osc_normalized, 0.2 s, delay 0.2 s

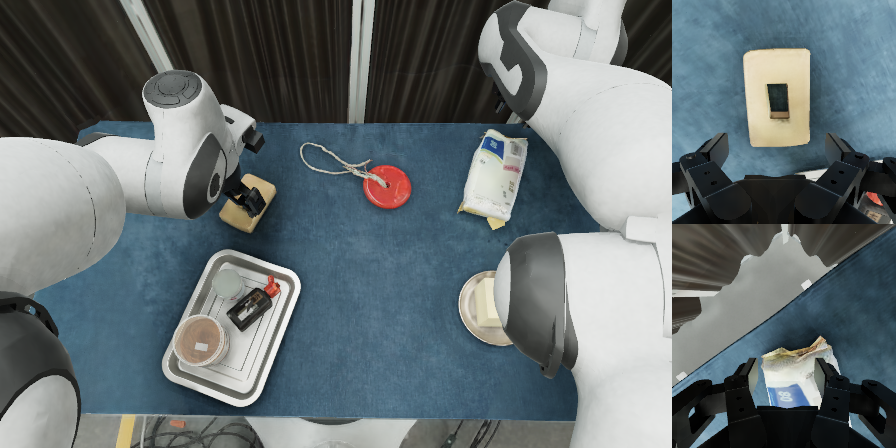R 754 -333 96, 1 2 -100, -56 -83 -2, 50. L 554 200 78, 0 0 -100, -46 -89 0, 85. Camera 208 -16 859, 37 3 -93, 4 -100 -1

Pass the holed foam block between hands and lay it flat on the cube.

[0.013, -0.023, 0.001, 0.003, -0.001, 0.082, -0.19, 0.000, 0.000, 0.000, 0.000, 0.000, 0.000, -0.99]
